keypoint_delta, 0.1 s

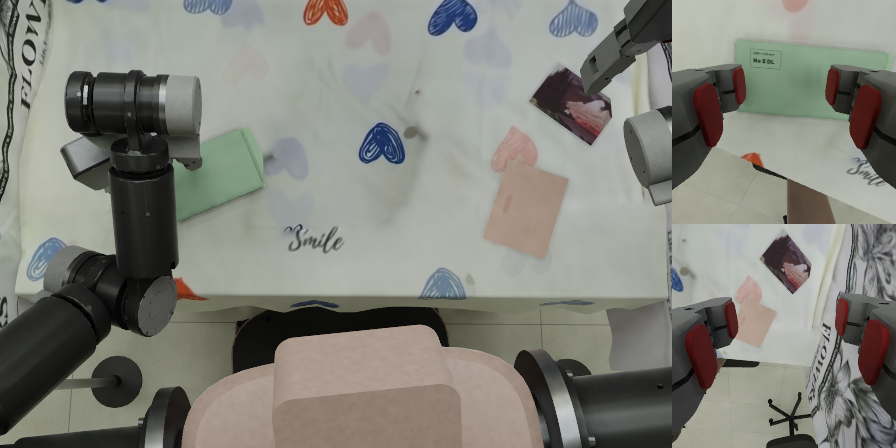R 392 904 380, 2 100 0, 99 -2 12, 106. L -271 1097 297, -6 99 9, 90 1 43, 90. Camera 1173, 0 98 19, 100 0 0

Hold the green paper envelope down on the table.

R500500500 L502500500496500498504500503
